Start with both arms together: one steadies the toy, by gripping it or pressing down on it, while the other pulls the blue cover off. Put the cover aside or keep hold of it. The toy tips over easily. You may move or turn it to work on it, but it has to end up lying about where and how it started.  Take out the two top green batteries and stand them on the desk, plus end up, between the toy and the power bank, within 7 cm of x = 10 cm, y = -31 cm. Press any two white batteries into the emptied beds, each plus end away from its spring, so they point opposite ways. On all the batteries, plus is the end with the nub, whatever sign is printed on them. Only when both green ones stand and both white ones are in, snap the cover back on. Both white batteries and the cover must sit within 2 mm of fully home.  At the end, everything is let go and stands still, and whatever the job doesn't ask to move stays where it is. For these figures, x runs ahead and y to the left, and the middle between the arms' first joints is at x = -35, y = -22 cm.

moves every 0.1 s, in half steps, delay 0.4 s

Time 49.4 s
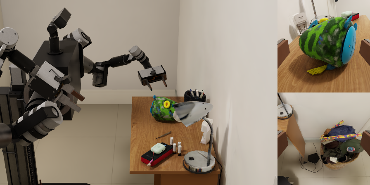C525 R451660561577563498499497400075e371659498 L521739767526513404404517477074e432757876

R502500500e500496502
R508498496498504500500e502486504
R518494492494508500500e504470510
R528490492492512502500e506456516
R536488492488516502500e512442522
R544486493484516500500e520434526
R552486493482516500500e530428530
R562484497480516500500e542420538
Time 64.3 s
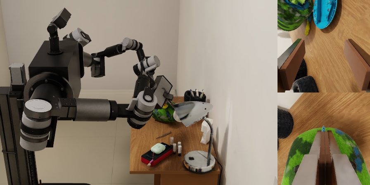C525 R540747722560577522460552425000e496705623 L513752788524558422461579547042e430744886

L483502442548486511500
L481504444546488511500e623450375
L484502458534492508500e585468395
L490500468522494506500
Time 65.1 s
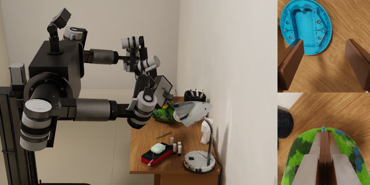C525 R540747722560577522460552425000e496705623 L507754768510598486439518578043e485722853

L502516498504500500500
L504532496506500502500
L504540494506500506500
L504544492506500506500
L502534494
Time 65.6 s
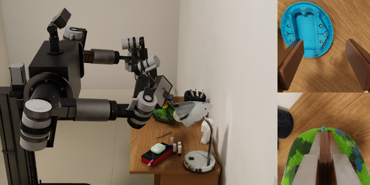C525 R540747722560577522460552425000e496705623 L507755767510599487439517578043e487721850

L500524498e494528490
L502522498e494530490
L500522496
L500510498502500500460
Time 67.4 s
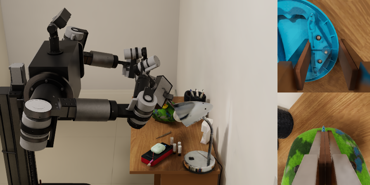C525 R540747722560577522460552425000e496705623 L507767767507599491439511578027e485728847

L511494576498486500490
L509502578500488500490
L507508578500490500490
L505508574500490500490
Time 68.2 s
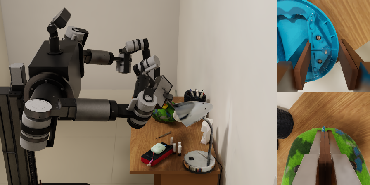C525 R540747722560577522460552425000e496705623 L510765798508599493425511565027e471729868

hold
hold
hold
L500508500
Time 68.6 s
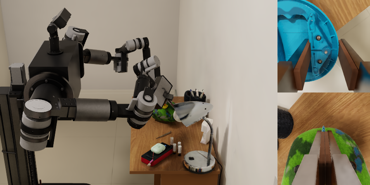C525 R540747722560577522460552425000e496705623 L510766803509599492424512564027e466731872

L500516500
L500510500
hold
hold
hold
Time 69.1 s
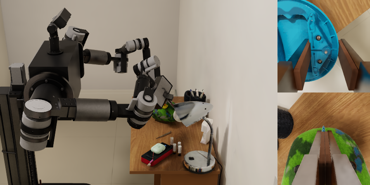C525 R540747722560577522460552425000e496705623 L510767803509599492424512564027e466731872

L500500500500498500516
L500500500500498500516
L500500500500500500508
hold
hold
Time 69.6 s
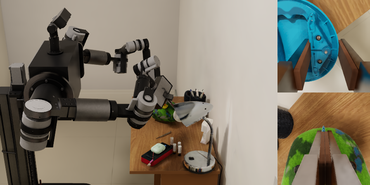C525 R540747722560577522460552425000e496705623 L510768803509599492424512564030e466732872

hold
L500480500
L500458500
L506446480490516492504
L512442458478534484500
R500500498500502500500 L515458446472544478508
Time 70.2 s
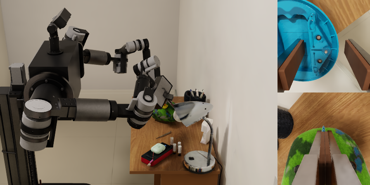C525 R540747722560577522460552425000e496705623 L510767803509599493424511564042e466731872

R500500498500504500500 L517474438466550472507
R498498498500506500500 L513482436466552472506e462554504
R496498496500506500500 L511486436466550474505e466560494
R496500496500508500500 L505492426462546472500
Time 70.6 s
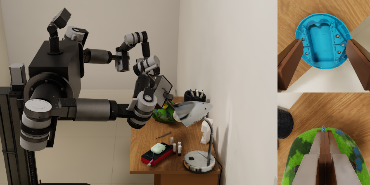C525 R540747722560577522459552425000e496705623 L512756796515597479439526575048e466730872

R496500496500508500500 L497500422462542468500
R496500496500508500500e500488506 L483514416460534468500
R496500496500508500500e500486506 L473522410458526468500
R498498496500506500500 L469528412460520468500
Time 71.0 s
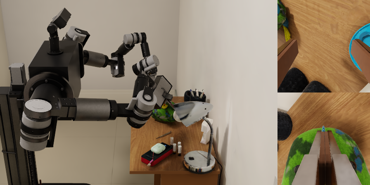C525 R540747722560577519456552427000e496705624 L515751781521582446481557580056e458741873

R498498496500506500500 L467532416460518472500
L473526438470512482500
R498500498 L480518460482506488500
L490508482492504494500
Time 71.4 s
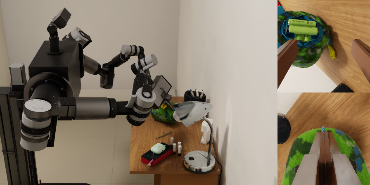C525 R539748721561578516453552429000e496703626 L512753761523554419518579558056e443758869

L498504496
hold
hold
hold
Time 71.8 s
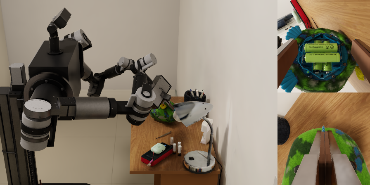C525 R538747721561578515451552430000e495703626 L507757749522534408534585540056e431771862

L504502484
L508506468
L510506466
L512504470498500502500
L514502478
L514500486
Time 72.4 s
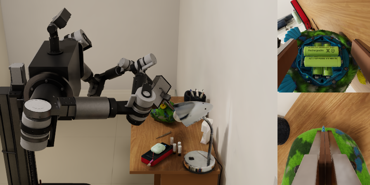C525 R538747721561578515451552430000e495703626 L508758746522533408534585539056e432772860

L508498494500500500486
L502498500500500500486
L500500500500500500494
L500500500500500500494
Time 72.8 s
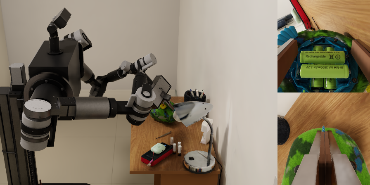C525 R538747721561578515451552430000e495703626 L511759741522533408534586539056e435773855

L500502500500498500494
L500502500500498500504
hold
hold
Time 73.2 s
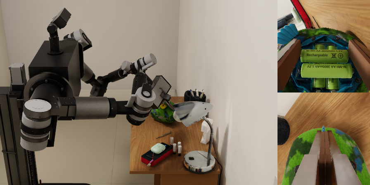C525 R538747720561578515451552430000e495703626 L511758740522533408534586538049e436773855

hold
L498500502
L496500504
L490502508
L486502510
L478502514
L470504520
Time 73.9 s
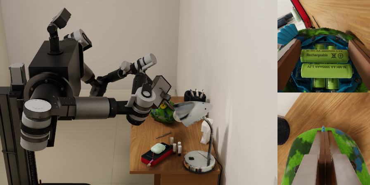C525 R538747720561578515451552430000e495703626 L511758740523532408534586539049e435773855

L482504512
L496500502
hold
hold
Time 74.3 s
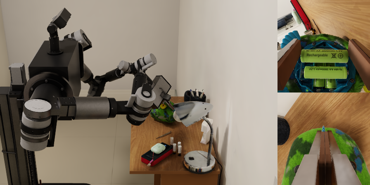C525 R538747720561578515451552430000e495703626 L507759743523533408534586539049e432773857

hold
R500500500500502500526
R500500500500502500526
R500500500500500500510
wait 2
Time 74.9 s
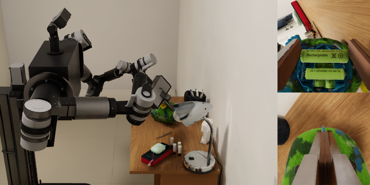C525 R538747720561578515451552430008e495703626 L506759744523533408534586539049e429773859

hold
R488482498 L498492504
R474466494 L496482506502504502500
R466454492498492494500 L494468508502506504500
R460446488496484488500 L494458510502506504500
R468454482490466472500 L494446504502508504500
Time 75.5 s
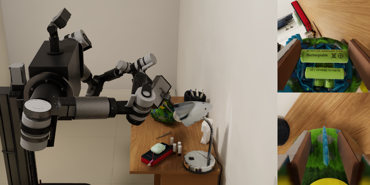C525 R538747720562578514450552430026e495702626 L505759744523533408534586539049e430773859

R476462480486450458500 L496434500502508504500
R480468478485446454500 L498430494502508502500
R482470478483444454500 L498430488502508502500
R482472476483444454500 L502434476502508504500
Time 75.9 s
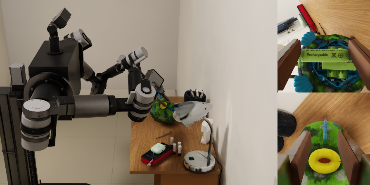C525 R530737718566573519463553424026e497697622 L504751746517535408532586539049e436769861

R482472476485446454500 L508440464502508504500
R480474478485446454500 L515458450502508502500
R478478482483446454500 L519474438502508502500
R476484486483446454500e493448410 L517480436502506504500
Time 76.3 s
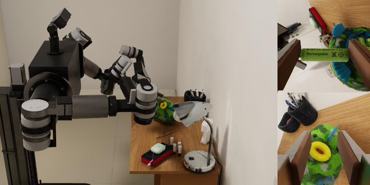C525 R525729714574551543518547414026e502691605 L503736744510537408532587538049e450762859

R474488492485446454500e489448418 L517482440500506502500e549488443
R470498500485448454500 L513486450500504502500e537492450
R468506508485450456500 L510488458502504502500
R478506508488464470500 L508492472
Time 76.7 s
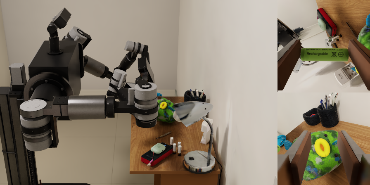C525 R519724712564532570567521429026e504682584 L506728732504539408531587538049e465756851

R488504504492478480500 L504494482
R492500502496490490500 L502498492
hold
hold
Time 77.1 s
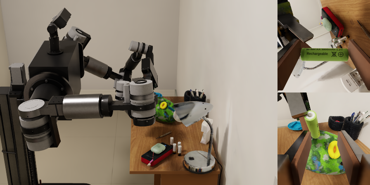C525 R511724713539523589592486463026e501674571 L509725721500540408531587537049e473753841

hold
hold
R506504510
R510506522
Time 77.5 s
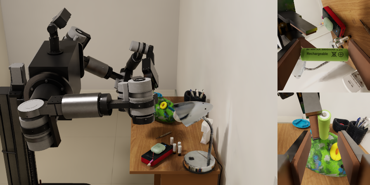C525 R510724713536523590593481468026e501672570 L509725720500540408531587537049e475753840

R510508528
R512508530
R510506526
R508506520
R504504510500498498482
R500500502500498498482
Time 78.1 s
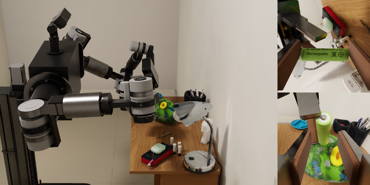C525 R512725718536523590593481468026e502673574 L509725720500540408531587537049e475753840

R500500500500500500495
hold
hold
R500500500500500500504
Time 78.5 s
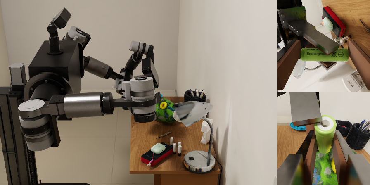C525 R513726721536522591593480468014e502674577 L509725720500540408531587537049e475753840

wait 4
L500500500500500500514
L500500500500500500509
hold
hold
hold
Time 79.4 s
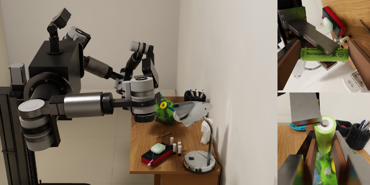C525 R513726721536522591593480469014e502674577 L509725720500540408531587537057e475753840

hold
hold
R494496482
R486490464 L500498502
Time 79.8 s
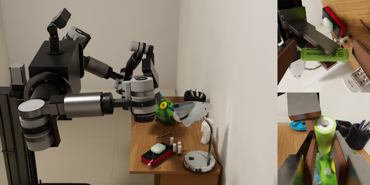C525 R513726721536522591593480469014e502674576 L509725720500540408531587537058e475753840

R489504446498520508500 L500498504
R493522432496538518500 L500498506
R491534442494544522500 L500496508
R497540450494552524500 L500496508
R493542454494552526500 L500496508
R493544456494550526500 L500496508
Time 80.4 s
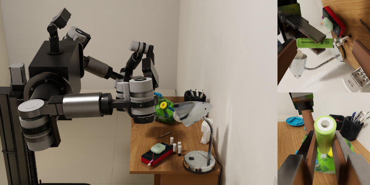C525 R512727711545526586589484458014e502673575 L509725721500539408531587537059e475753840

R495544456494550524500e497508582 L500496510
R497544454494550524500e495510578 L500496510
R497542454494550524500 L500496508
R497546454494552526500 L500496508
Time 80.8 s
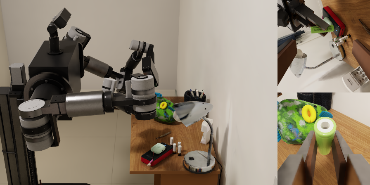C525 R512736699569540560567496425014e503676587 L509724723500539408531587537059e474752841

R496550464494542520500 L500496508
R496552472496534516500 L500498506e498506494
R498556482498520510500 L500498504e498506492
R498560496500506504500 L500496504
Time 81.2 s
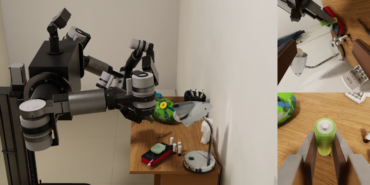C525 R512747685578559521526501403014e502682603 L509723725500539408531587537058e474752842

R498550498 L500498504
R498538498
R500520500
R500504500e500514500
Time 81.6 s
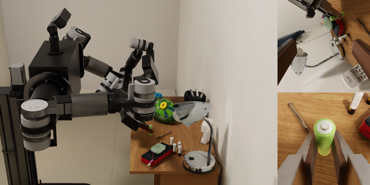C525 R512759681575565508510500400014e502691608 L509723726500539408531587537058e474752842

Re500510498
hold
hold
hold
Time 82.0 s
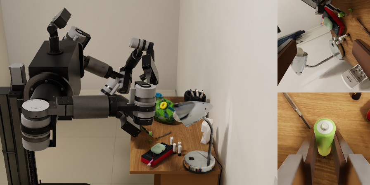C525 R512764681575566507510500400014e502695609 L510723726500539408531587537058e474752842

R500502500
R500504500
R500506500
R500506500
R500504500
R500504500
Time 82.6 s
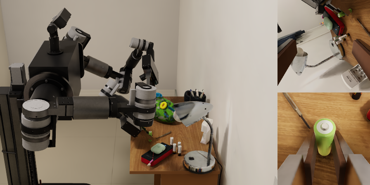C525 R511764681575566508510500400014e502696608 L510723726500539408531587537058e474752842

R500506500e500520498
R500506500e500524498
R500500500
R500500500
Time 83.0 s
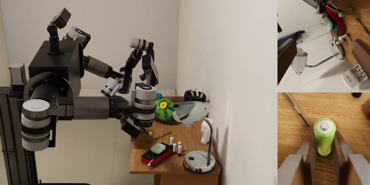C525 R512765681575566508510500400014e502697608 L510723726500539408531587537058e474752842

R500500500
R500498500
R500496500
hold
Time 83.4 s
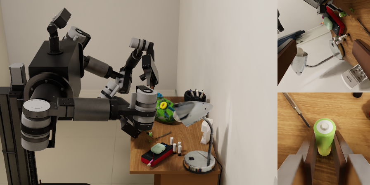C525 R512765681575565508509501400014e502699608 L510723726500539408531587537058e474752842

hold
hold
hold
R500500500500500500514
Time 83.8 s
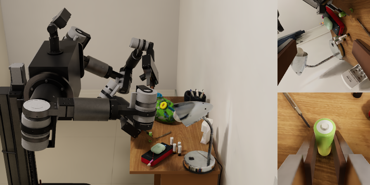C525 R512765681575566508510501400014e502699608 L510723726500539408531587537058e474752842

R500500500500500500507
hold
hold
hold
hold
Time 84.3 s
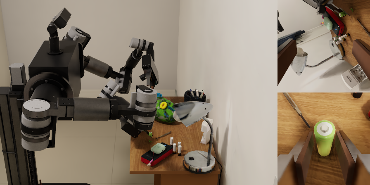C525 R512765681575566508510501400023e502699608 L510723726500539408531587537058e474752842

hold
R488488498
R474476498
R476456500
R480440500
R514442482500484504500
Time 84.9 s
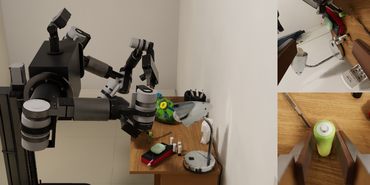C525 R511764681575566507509500400022e502698608 L510723726500539408531587537058e474752842

R544448463498466508500
R567470439496458510500
R579492429494452512500
R575510437494460510500
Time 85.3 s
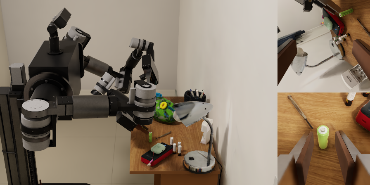C525 R507754680574567510513500401022e502693605 L510723726500539408531587537058e474752842

R567522453496468508500
R542528476498486506500e483496442
R522528496e498498498
R508514504
